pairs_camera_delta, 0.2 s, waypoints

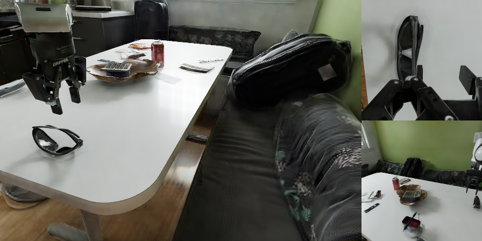R -260 -37 481, -9 83 55, 31 -50 81, 55. Camera 322, 4 -86 -51

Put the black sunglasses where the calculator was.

position x=-17 y=+12 z=-36 rotation rx=-3.3 ry=+3.8 rz=-1.3 grip=+1
